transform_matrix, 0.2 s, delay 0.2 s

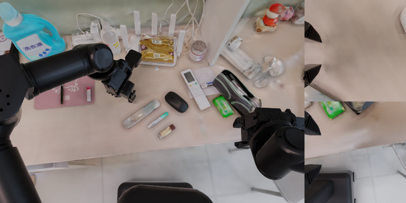R 286 -290 111, 0 0 -100, -100 5 0, 53. L 455 132 46, 4 2 -100, -45 -89 -3, 40. Camera 167 11 849, 32 1 -95, 1 -100 -1
right matrix: -0.051 -0.999 -0.001 0.286 -0.999 0.051 0.004 -0.290 -0.004 0.001 -1.000 0.111; gripper: 0.053
left matrix: 0.890 -0.454 0.040 0.455 -0.455 -0.890 0.019 0.132 0.027 -0.035 -0.999 0.046; gripper: 0.040

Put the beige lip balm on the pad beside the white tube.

right matrix: -0.050 -0.999 -0.001 0.286 -0.999 0.050 0.004 -0.290 -0.004 0.002 -1.000 0.111; gripper: 0.054
left matrix: 0.626 -0.780 0.001 0.321 -0.780 -0.626 0.002 -0.016 -0.001 -0.002 -1.000 0.049
